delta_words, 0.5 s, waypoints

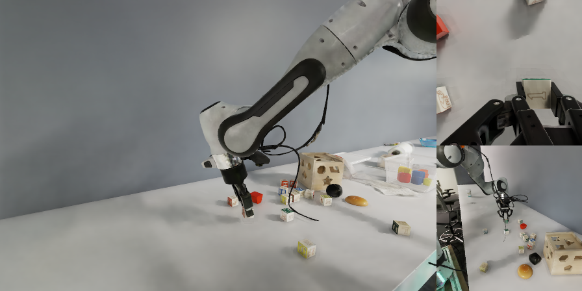R 95 329 623, 34 94 8, 20 1 -98, 30. Camera 372, 0 19 98, 100 -1 0

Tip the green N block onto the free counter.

R left 9 down 20 near 7 ccw 1 close 30
